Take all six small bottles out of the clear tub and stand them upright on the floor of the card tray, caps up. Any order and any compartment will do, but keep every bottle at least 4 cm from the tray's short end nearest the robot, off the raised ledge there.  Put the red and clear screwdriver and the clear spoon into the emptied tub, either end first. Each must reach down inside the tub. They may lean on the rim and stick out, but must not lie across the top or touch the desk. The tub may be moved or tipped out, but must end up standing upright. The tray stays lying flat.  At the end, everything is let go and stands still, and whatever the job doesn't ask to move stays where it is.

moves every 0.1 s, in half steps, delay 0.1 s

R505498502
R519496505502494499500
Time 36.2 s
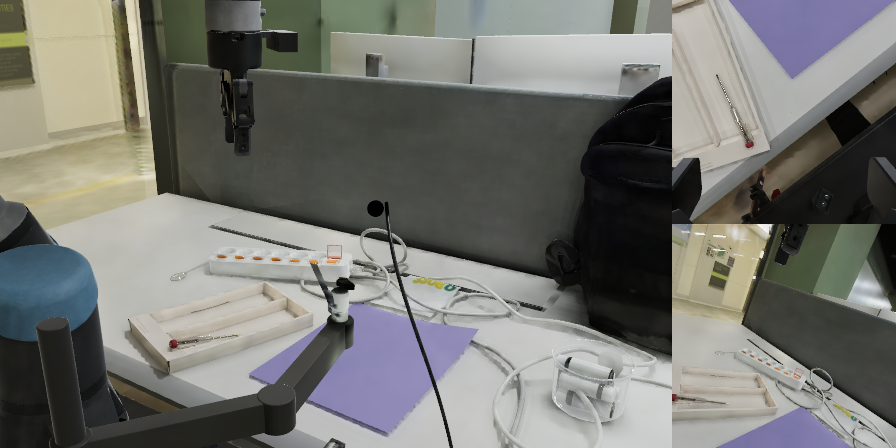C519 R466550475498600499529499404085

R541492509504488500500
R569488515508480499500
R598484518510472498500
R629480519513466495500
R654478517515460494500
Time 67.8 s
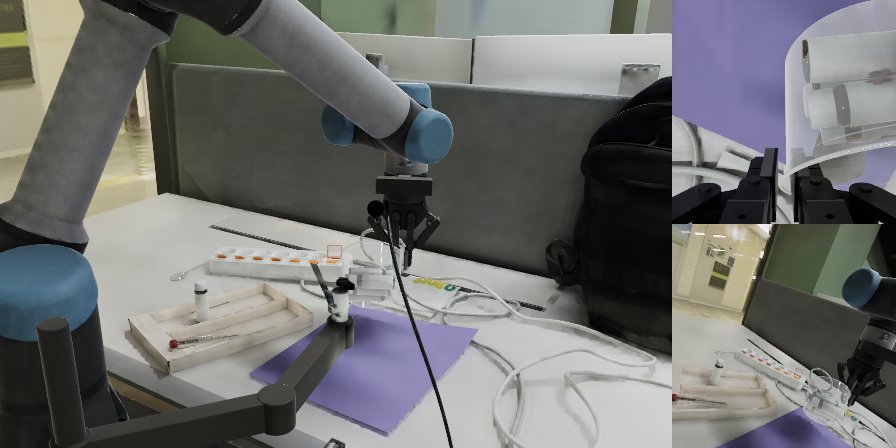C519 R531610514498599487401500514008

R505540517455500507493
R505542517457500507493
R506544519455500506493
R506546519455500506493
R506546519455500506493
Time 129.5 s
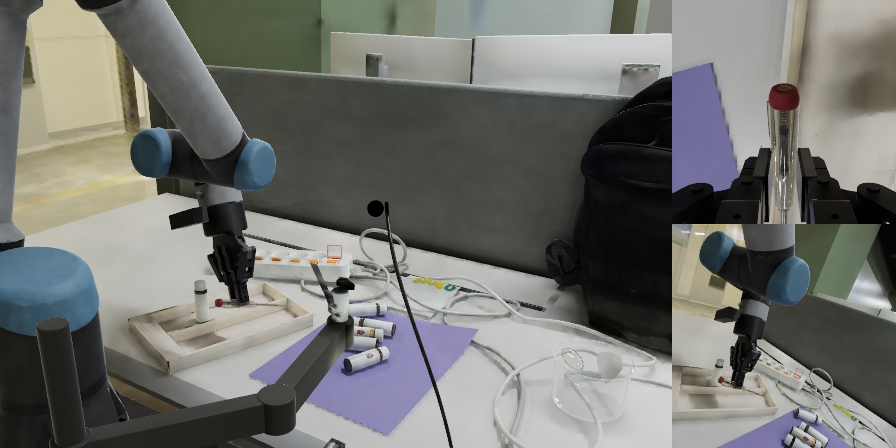C519 R464620500518593467438537569013

R738466532487508527490
R765462508489510531490
R715472498491508525490
R751466475492508529490
R775462444496510532490
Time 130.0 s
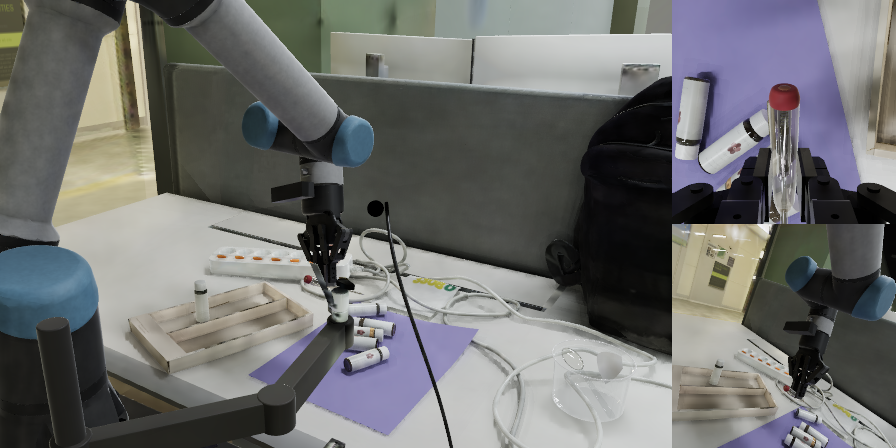C519 R501614505504592460437533570013

R722470446498508527490
R747466416500510530490
R757462384503510533490
R705472399502508527490
R716468368503510529490
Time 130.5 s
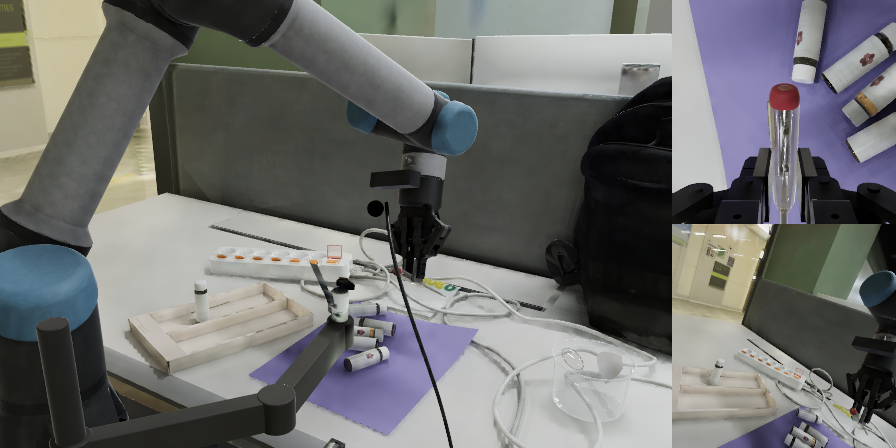C519 R542607494487591460436523573013

R714468341506510530490
R667476369505508524490
R668474345508508525490
R657474334510508524490
R648474323512508525490
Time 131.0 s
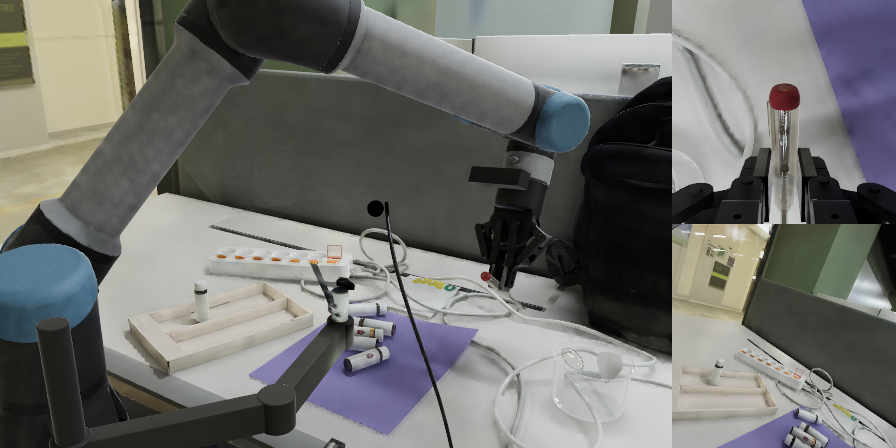C519 R570602473473589463437512577013

R633478324512508523490
R607482344510508520490
R574490381509506516490
R545496421506504510490
R525502455503502507490
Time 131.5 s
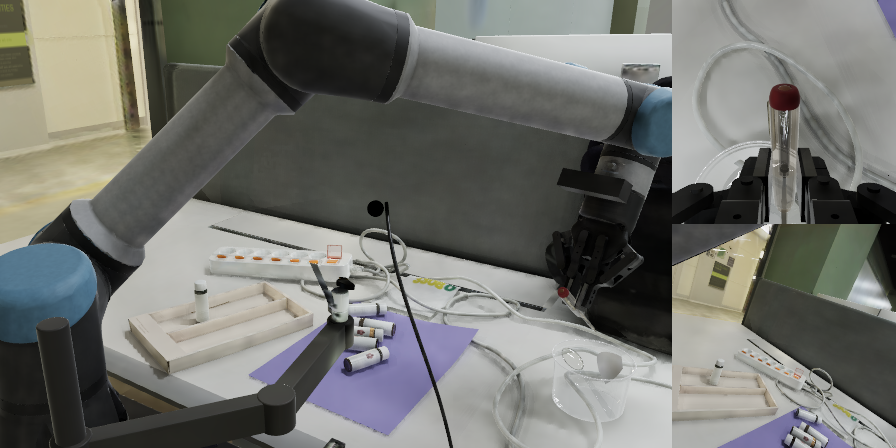C519 R587598450463588469439502579013

R512504478
R504506490
R503508497
R499508498
R500508500
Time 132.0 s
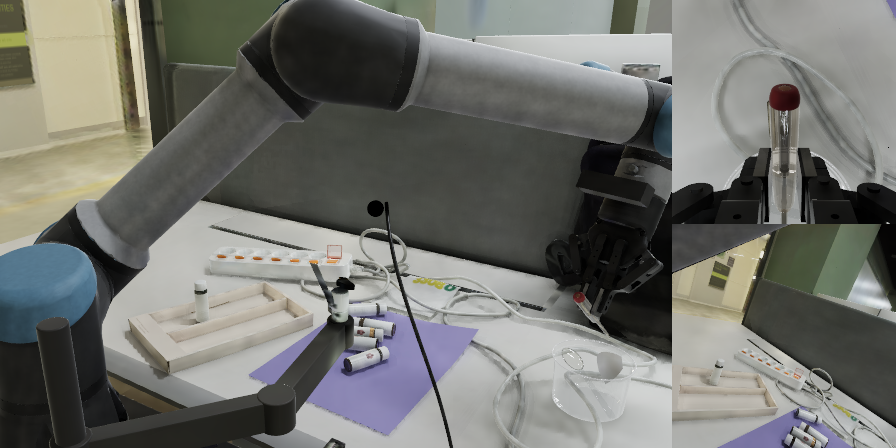C519 R588597447462587470440501580013

R500506500
R500504500
hold
hold
hold
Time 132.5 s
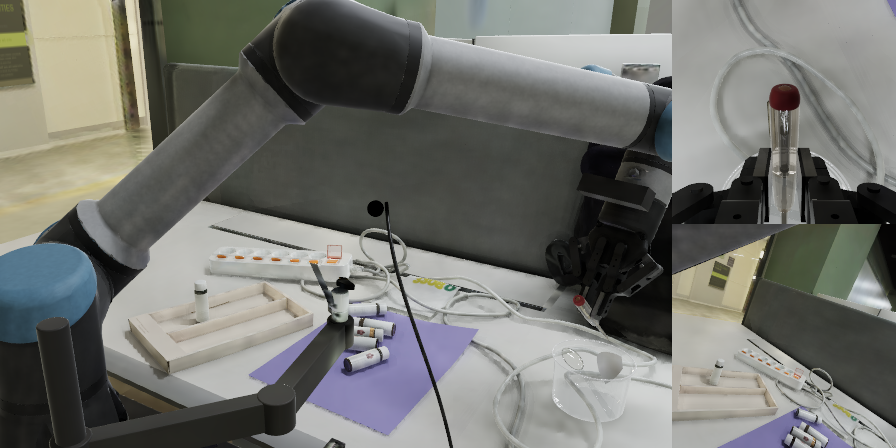C519 R588598447461587470440500580013

R500510500
R500522500
R500534500
R498544501
R498548501
R498552501
R498542501
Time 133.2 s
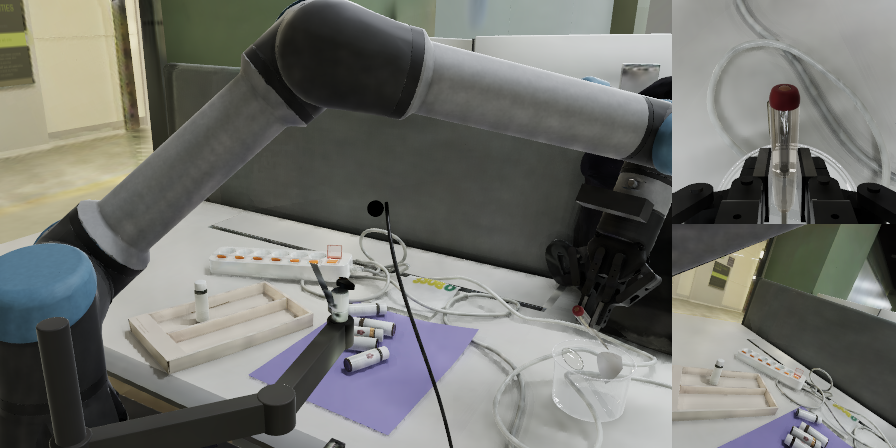C519 R589603447461587470440501580013

R498542501
R498542501
R498546501
R498550501
R498552501
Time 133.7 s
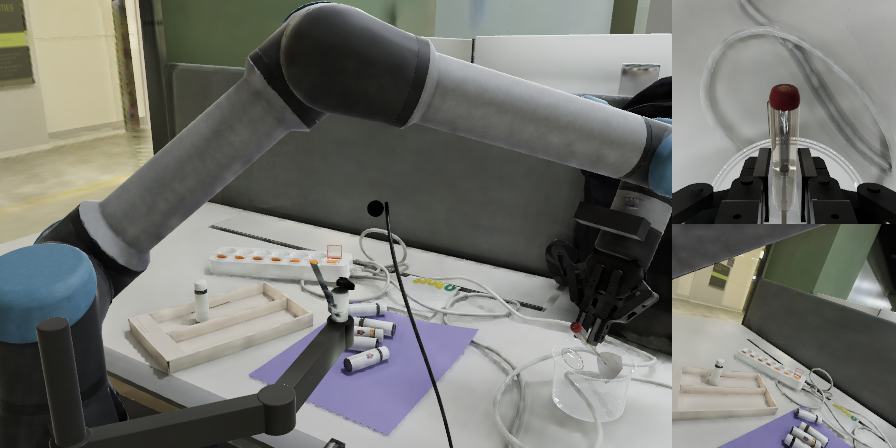C519 R589609447461587470440501580013

R498552501
R496542502
R496534500
R496528500
R497520499500500500514
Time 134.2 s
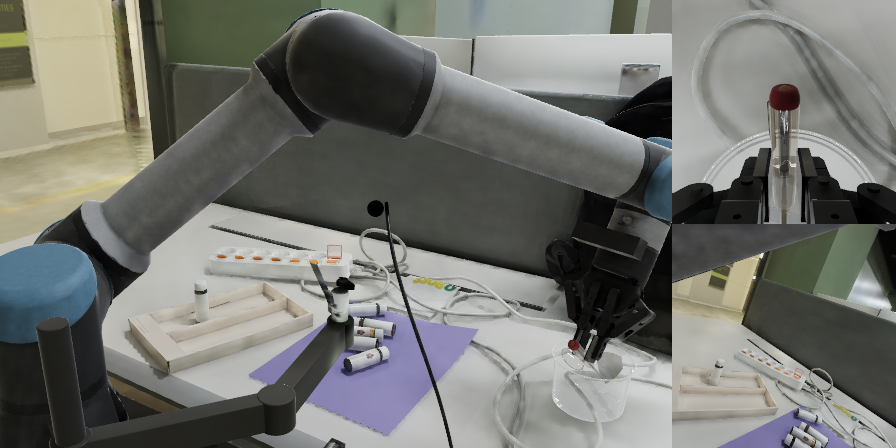C519 R589615447461587470440501580013

R498514501500500500513
R498510501500500500513
R498506501500500500513
R498506501500500500507
R498504501
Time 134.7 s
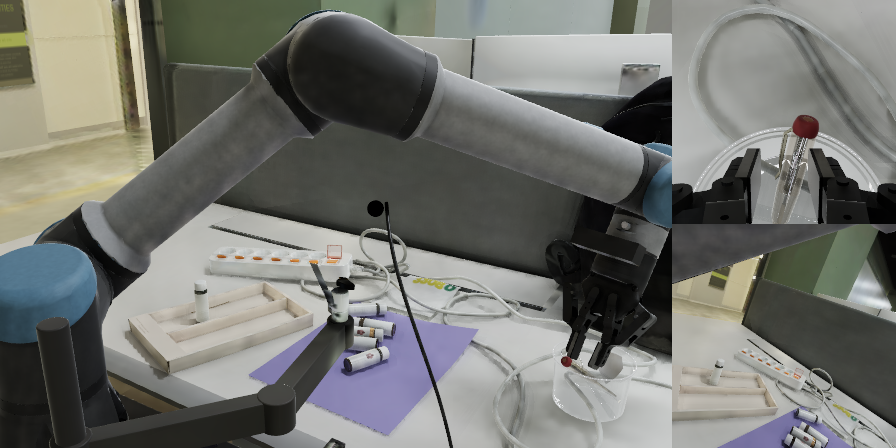C519 R589617447462587470440501580026

R498492501
R501480502
R502466504
R504456505
R507446506
R507440506
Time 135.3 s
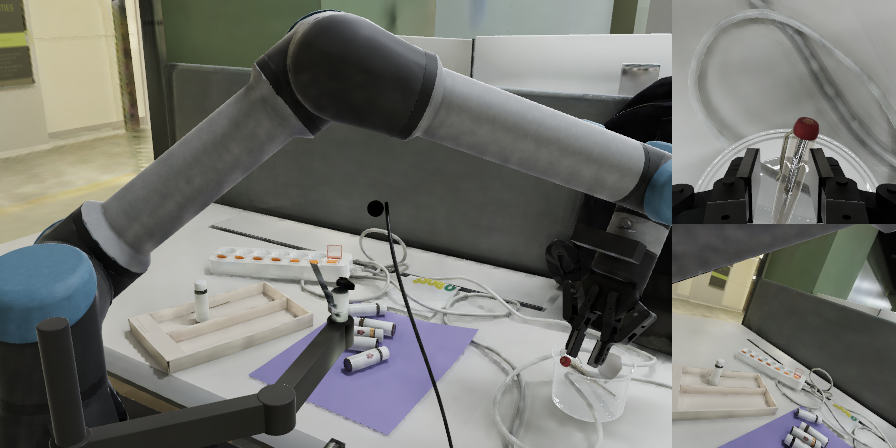C519 R588616447461587470440500580026

R507440508
R507440508501516493516
R506442508504532488516
R505452507504530488516
R504462505503526490515
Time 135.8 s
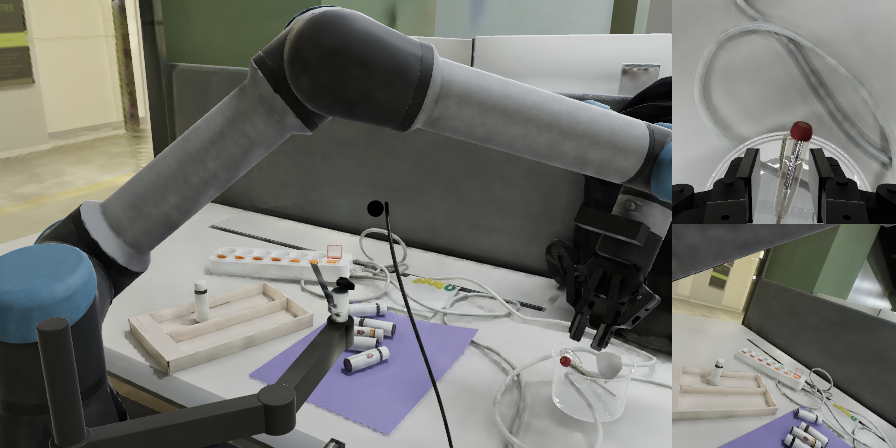C519 R589609448461588472444501583033

R503472503501516493500
R503478501502508495500
R503482501
R502484499
R502486499
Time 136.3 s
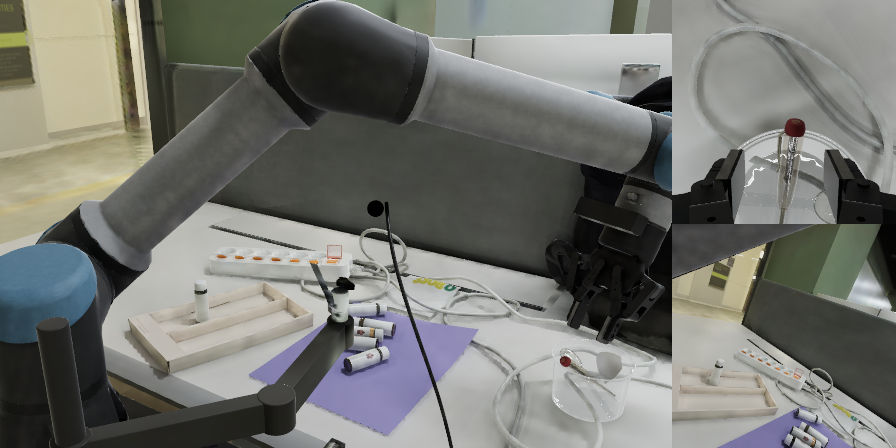C519 R589607449461589477451501587042

R502490499
R502494499
hold
hold
hold
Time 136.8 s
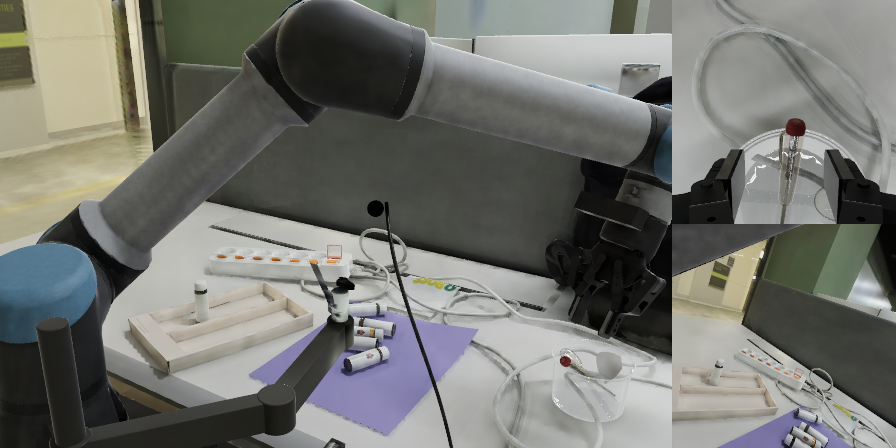C519 R590605448462590477451502587042

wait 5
R498504501
R492498507499502498500
R478484526498510496500
R453462554498520490500
R423434588500532485500
R390410616502544478500
R356392639503554475500
R326382651505560474500
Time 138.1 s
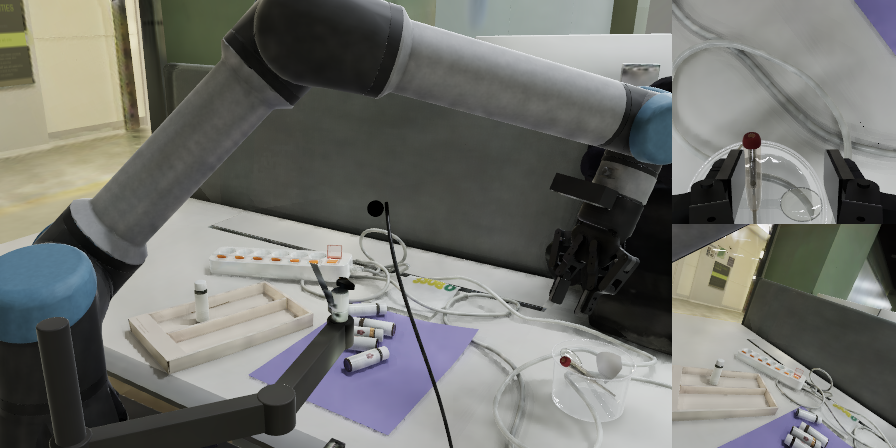C519 R582599457465592481462505592042

R356406619505548481500
R342408616508550482500
R331414610508552484500
R318416609508554484500
R317424601510554487500
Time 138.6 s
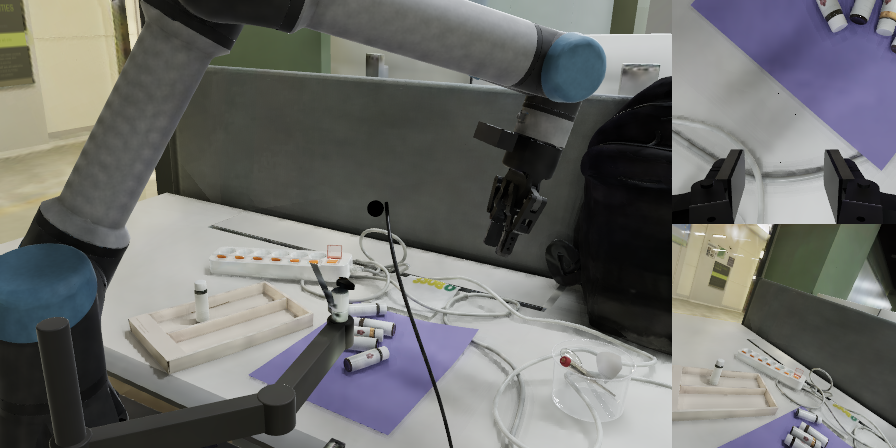C519 R556583477472596493492505600042

R334436585511548489500
R369454565508536493500
R411470541507524495500
R445482525503514497500
R469490515502506499500
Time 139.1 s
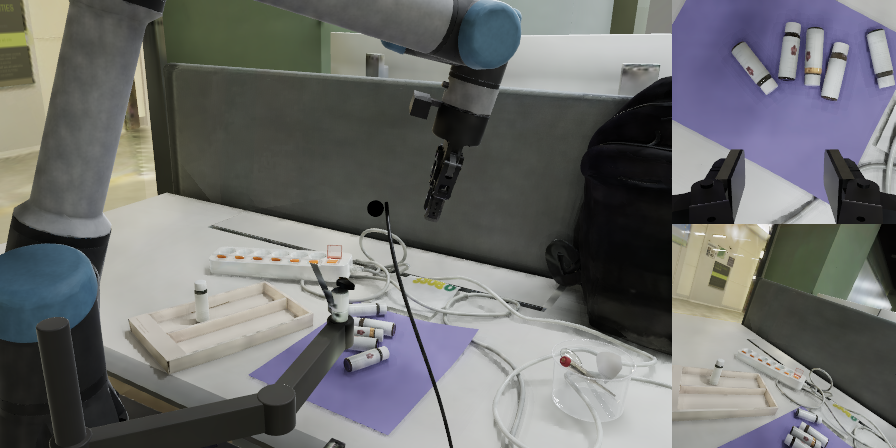C519 R537575487475597502512501599042

R484494509
R490496506
R493496503
R493498503
R494498502
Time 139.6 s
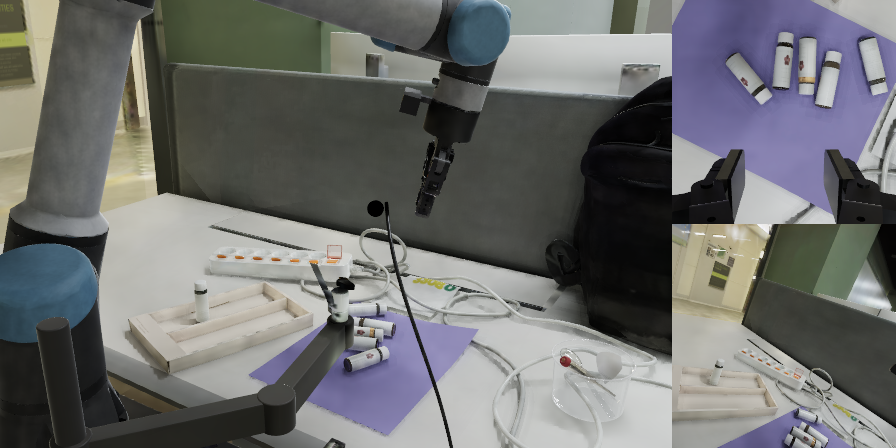C519 R535575488476597503513500599042

hold
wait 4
R502502499500502500500
R502504499500504500500
R502508499498510501500
R501514497494516500500
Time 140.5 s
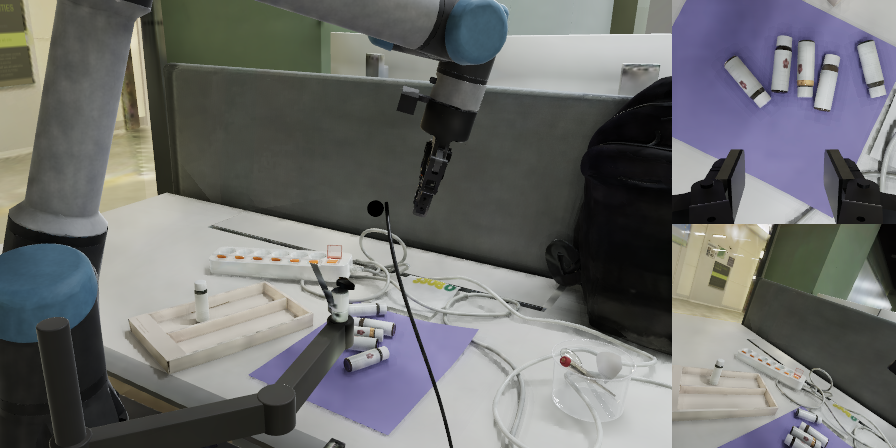C519 R534575489475597503514500599042

R499520498492524501500
R498526496488530503500
R497532497484536504500
R497538497483542505500
R494544496481548506500
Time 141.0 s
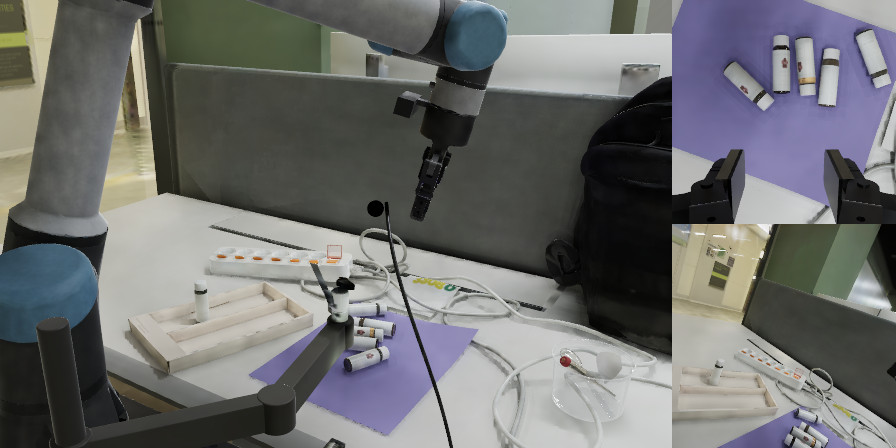C519 R534577488475597502526505596042

R494548496479554506500
R492552497476558505500
R490556496473562507500
R490560496470566506500
R487562495467570505500
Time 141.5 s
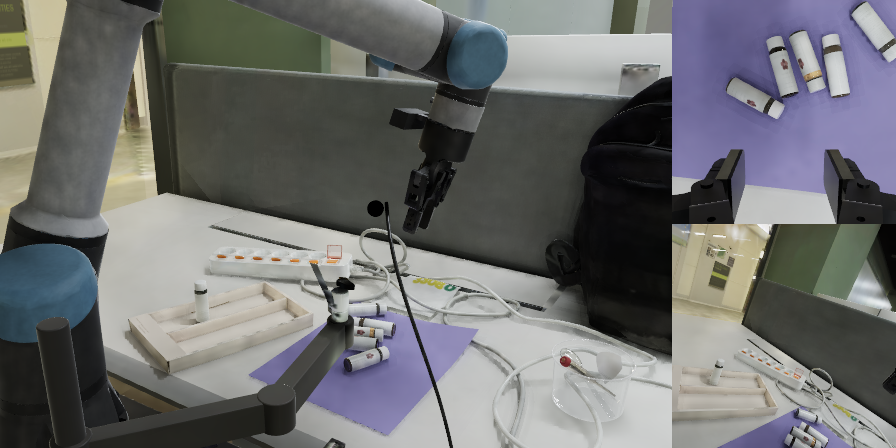C519 R532584488472596498554518582042

R487566495467574503500
R486566493465576504500
R484568493464578502500
R484570492461580501500
R482570492461580501500
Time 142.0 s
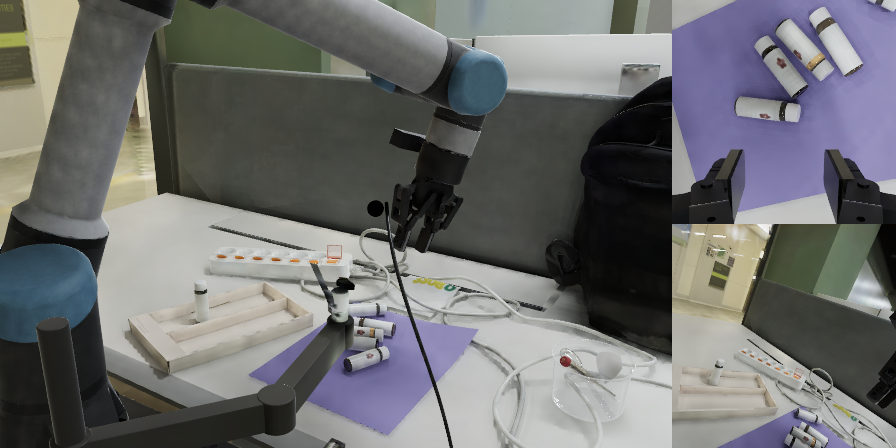C519 R531592487469595493578529555042

R481570490459582500500
R479570491458582498500
R478570489458582498500
R478570489457580496500
R478568489457580496500
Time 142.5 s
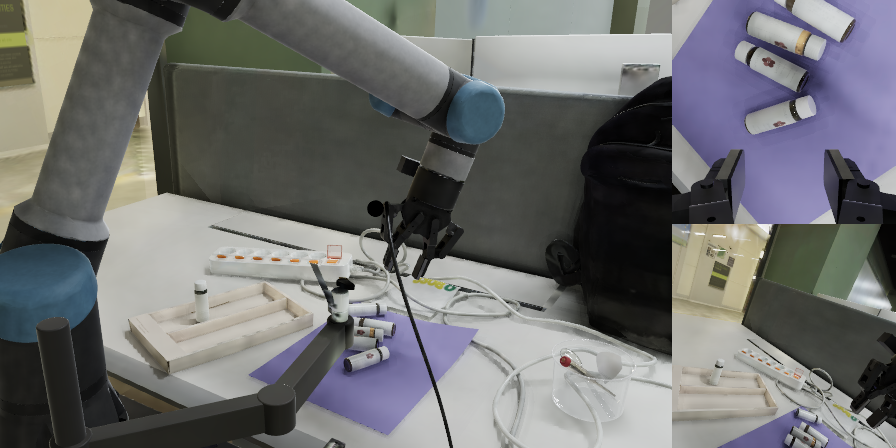C519 R527602486465593487593536506042

R476566488456578494500
R476564488456576494500
R476562488458572493500
R476560488458570493500
R478558488459566491500
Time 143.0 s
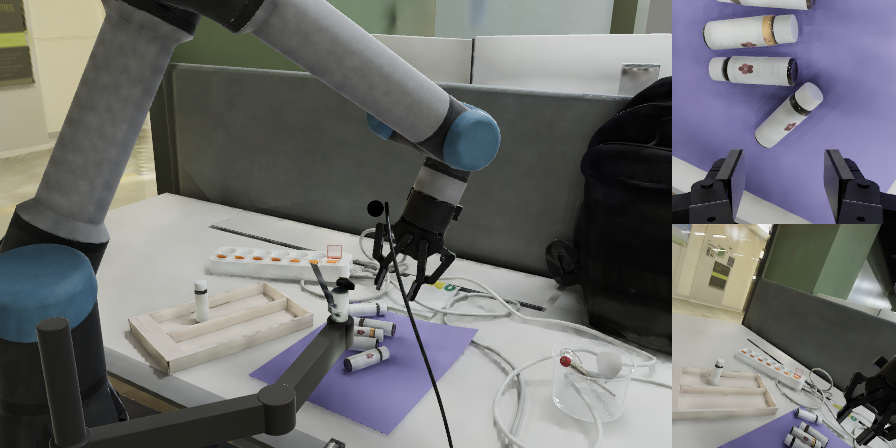C519 R524610484462591482589530465042

R478556488461564490500
R478552489462560492500
R480550489464556491500
R481546490467550492500
R483542490471546492500
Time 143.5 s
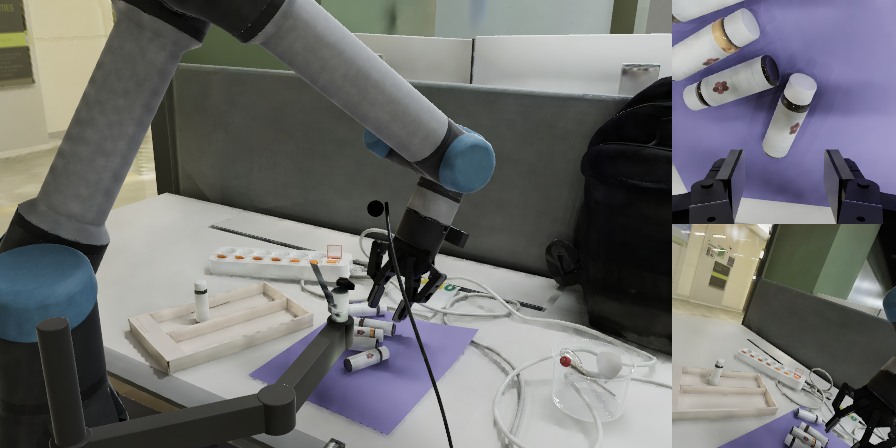C519 R521617483460589477573516434042

R484538492473540492500
R486532493477534492500
R489528494481528495500
R491524493485522495500
R493518494488516498500
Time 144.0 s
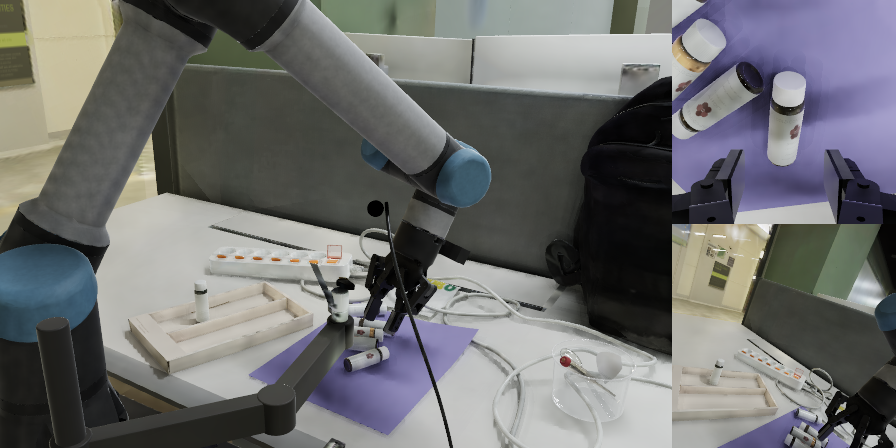C519 R519622482458587474558504419042

R494514496493510499500
R497510497496506500500
R497508499
R497508499
R499506498
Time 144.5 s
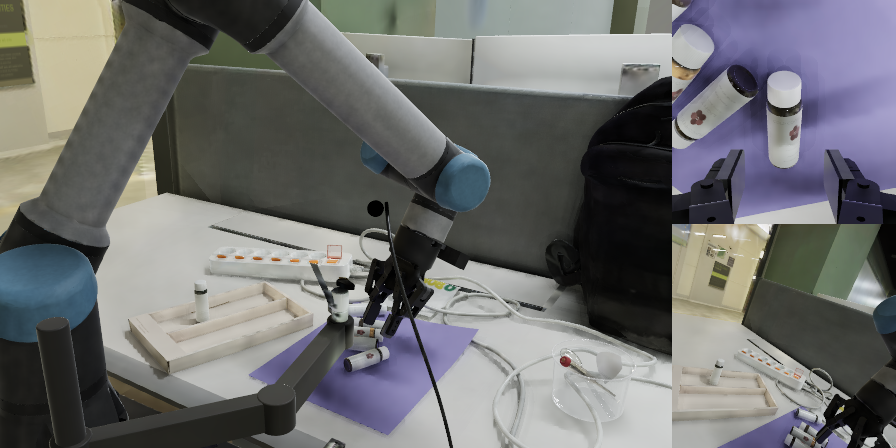C519 R518623481458587474553500415042

R500506500
R500504500
hold
hold
hold
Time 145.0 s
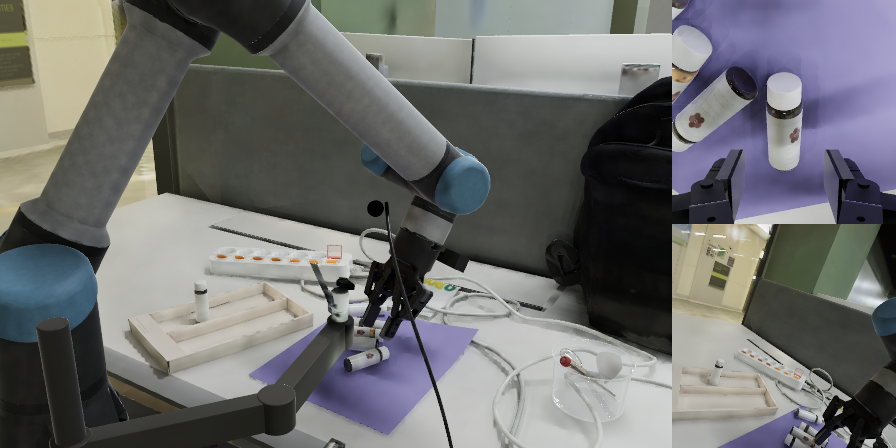C519 R518624481457586473553500415042

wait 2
R497510497
R491520495
R488530492
R483538490
R480542489
R479544487
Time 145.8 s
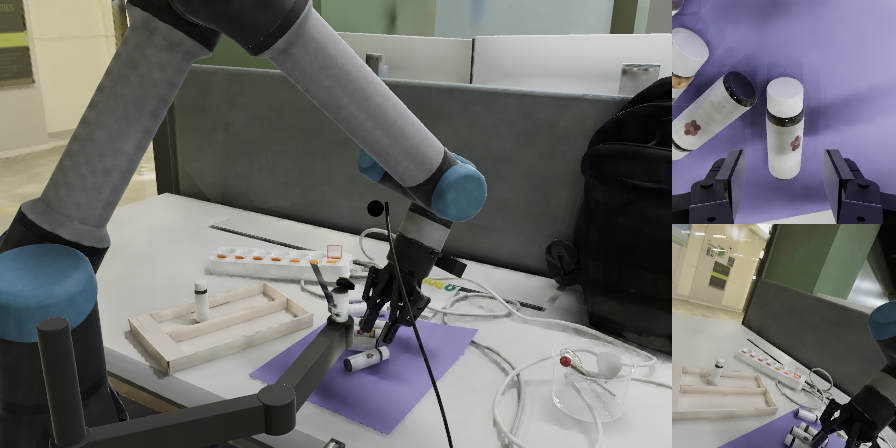C519 R517627480458587473553500415042

R479546487
R481542486
R484536487500500500494
R487530488500500500494
R490520491500500500460
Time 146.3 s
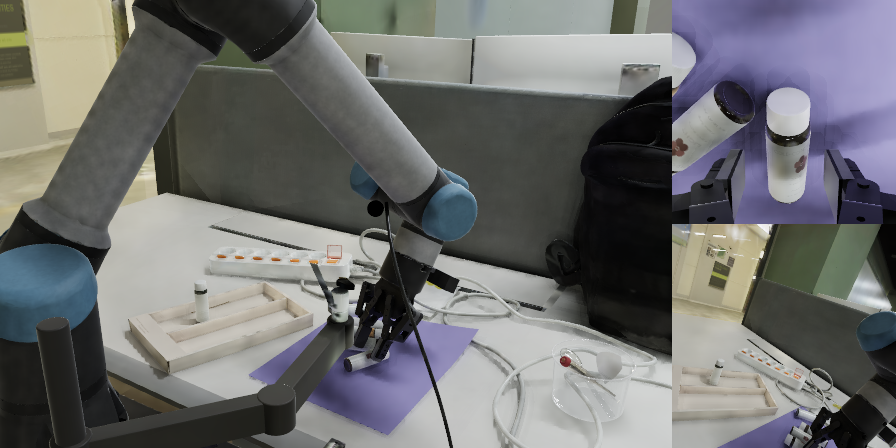C519 R514633479458587473554500416042

R493514494500500500460
R496508495500502500463
R498504494498502501464
R498502496498502501477
R498502496498500501480
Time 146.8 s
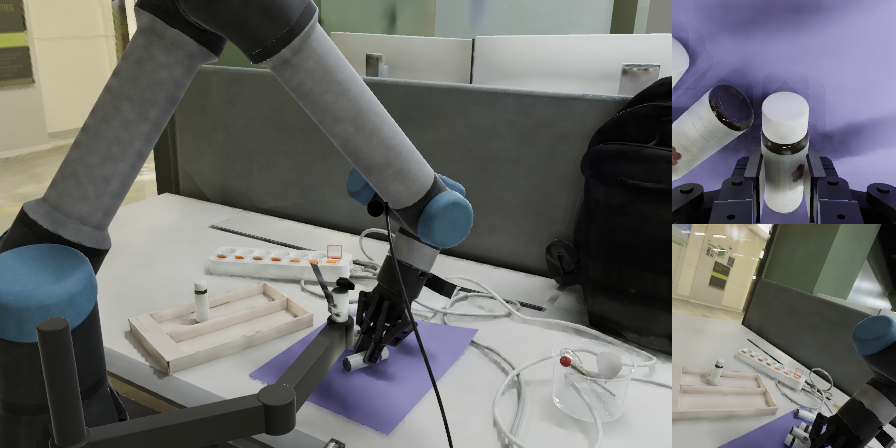C519 R513635479458587473553500415020

R498490496499500503480
R498478496501500502480
R498472496
R501464497513490499490
R502460499527480498490
